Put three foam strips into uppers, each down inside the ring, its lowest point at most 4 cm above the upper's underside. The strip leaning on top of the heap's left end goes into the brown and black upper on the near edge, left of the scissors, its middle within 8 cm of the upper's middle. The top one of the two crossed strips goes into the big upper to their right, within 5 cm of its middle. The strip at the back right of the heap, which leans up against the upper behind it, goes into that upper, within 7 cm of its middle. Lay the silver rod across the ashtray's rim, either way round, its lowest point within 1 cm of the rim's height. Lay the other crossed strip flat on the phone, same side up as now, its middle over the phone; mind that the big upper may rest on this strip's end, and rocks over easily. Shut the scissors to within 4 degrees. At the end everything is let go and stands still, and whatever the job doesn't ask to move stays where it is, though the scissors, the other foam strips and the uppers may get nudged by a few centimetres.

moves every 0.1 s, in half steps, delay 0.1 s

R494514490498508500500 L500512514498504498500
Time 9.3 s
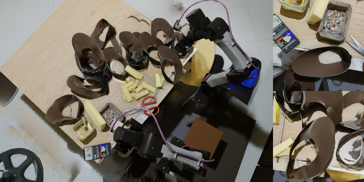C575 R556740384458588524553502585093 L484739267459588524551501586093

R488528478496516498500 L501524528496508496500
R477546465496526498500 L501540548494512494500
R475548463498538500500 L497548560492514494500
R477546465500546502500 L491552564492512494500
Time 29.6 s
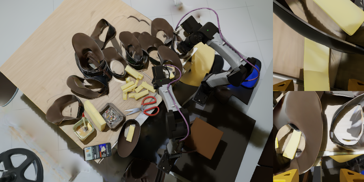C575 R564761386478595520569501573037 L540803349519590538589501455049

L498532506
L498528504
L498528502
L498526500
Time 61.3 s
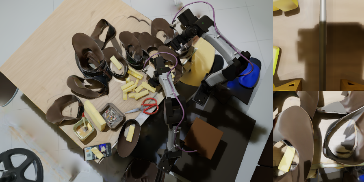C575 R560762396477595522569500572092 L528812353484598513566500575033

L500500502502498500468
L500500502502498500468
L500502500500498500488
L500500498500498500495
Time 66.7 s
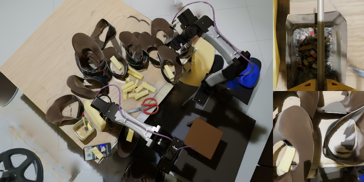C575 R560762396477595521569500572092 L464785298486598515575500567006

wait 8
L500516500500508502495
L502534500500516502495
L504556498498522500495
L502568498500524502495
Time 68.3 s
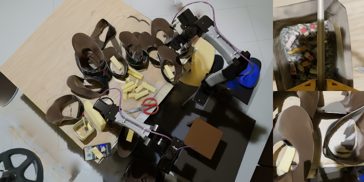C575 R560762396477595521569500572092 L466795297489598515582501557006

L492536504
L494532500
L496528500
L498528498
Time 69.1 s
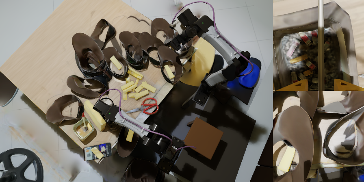C575 R560762396477595521569500572092 L464798298487598517583501555021

L504454496500498498500
L504428496
L508408496502494500500
L516400492502490500500
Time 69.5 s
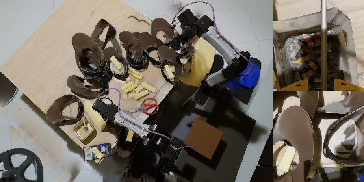C575 R560762396477595521569500572092 L463794299486597518583502555021

L526396485504486500540
L528386483506484500540
L526380485506482504540
L526384485506482504533
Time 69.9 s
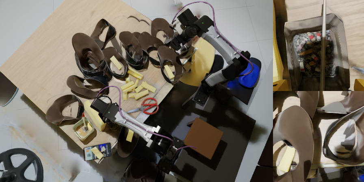C575 R560762396477595521569500572092 L463784299485597519581501558065

L528400483506482502523
L530412481504484500507
L528422483502486500500
L526428485502488500500
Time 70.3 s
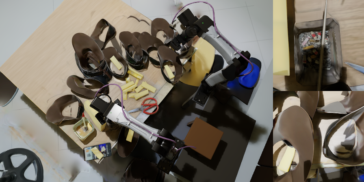C575 R560762396477595521569500572092 L463774298482596521578501563093

L524440485502490502500
L524452485502492502500
L522458488502494502500
L520458488502494502500
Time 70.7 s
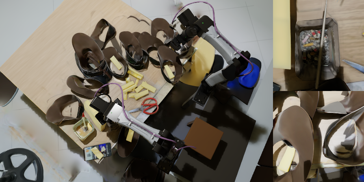C575 R560762396477595521569500572092 L464770298482596521576500565093

L520460490
L518460490502494504500
L514462492502496504500
L508472496
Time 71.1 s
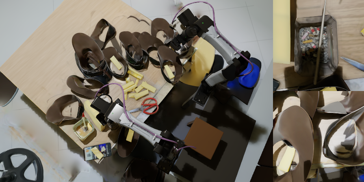C575 R560762396477595521569500572092 L466768297482596521575500566093

L504488498
L502504500
L500508500
L498508500
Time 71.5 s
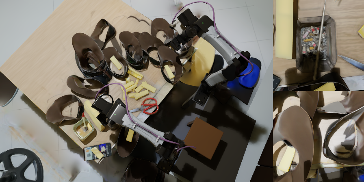C575 R560762396477595521569500572092 L466764296480596522575500567093

L498508500
L498508500
L498506500
L496506500
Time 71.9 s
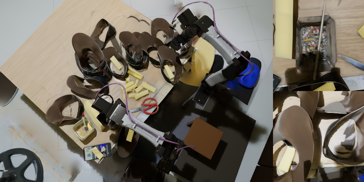C575 R560762396477595521569500572092 L467764296481596522575500567093

L498508500
L498506500
L498506500
L500508500
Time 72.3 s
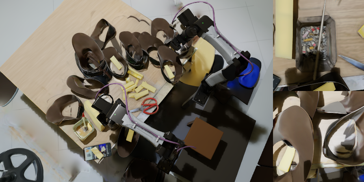C575 R560762396477595521569500572092 L467764296481596522575500567093

L500506500
L500506500
L500506500
L500506500
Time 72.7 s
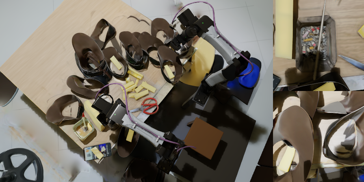C575 R560762396477595521569500572092 L467764296481596522575500567093

L500506500
L500506500
L500506500
L500506500
L500506500
done
